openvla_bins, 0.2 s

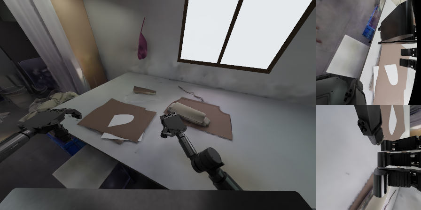R 45 150 680, -28 53 80, -14 80 -58, 0, tips -61 -83 120, -60 -94 118, -31 -89 86, -6 -90 64. L -477 131 551, 16 77 62, -40 -52 75, 123, tips -61 49 146, -93 188 127, -70 213 122, -11 105 33. Base. Camera 664, 1 -79 -61

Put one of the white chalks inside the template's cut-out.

128 128 128 128 128 128 0 128 128 128 128 128 128 128 128 128 128 128 128 128 128 128 128 128 128 244 128 128 128 128 128 128 128 128 128 128 128 128 135 130 132
